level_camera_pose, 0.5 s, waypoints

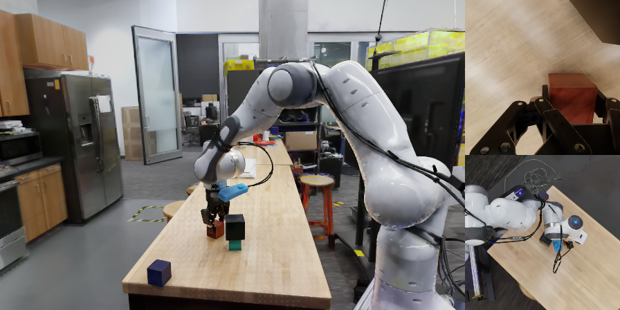R -62 496 1014, 2 100 -2, -62 0 -78, 53. Camera 529, 0 20 98, 100 0 0
R484624503502600498438500422053

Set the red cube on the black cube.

R483623504500600500438500422011
